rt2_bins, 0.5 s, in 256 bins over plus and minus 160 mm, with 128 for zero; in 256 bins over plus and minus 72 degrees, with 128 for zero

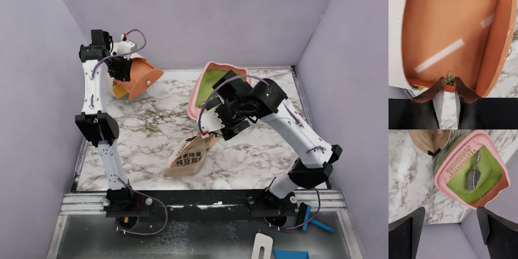R 225 -98 326, 29 31 -90, 77 49 41, 80. L 493 313 244, 54 -27 -80, -52 -85 -6, 17. Camera -175 10 951, 49 1 -87, -1 -100 -2

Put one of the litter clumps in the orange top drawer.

0 128 128 128 128 128 128 27 148 114 103 128 130 128 255
